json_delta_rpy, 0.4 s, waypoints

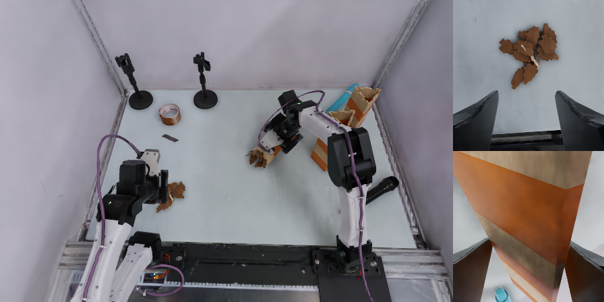R 469 -136 53, 21 27 -94, 65 68 34, 76. L 179 294 145, 66 -4 -75, -6 -100 0, 61. Camera -184 21 963, 53 6 -85, 4 -100 -4

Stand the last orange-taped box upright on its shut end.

{"right": {"position": {"x": -10.2, "y": 35.3, "z": 54.0}, "rotation": {"roll": 14.1, "pitch": -2.8, "yaw": -19.1}, "grip": 0.81}, "left": {"position": {"x": 0.0, "y": 0.2, "z": -0.1}, "rotation": {"roll": 0.1, "pitch": 0.1, "yaw": 0.0}}}
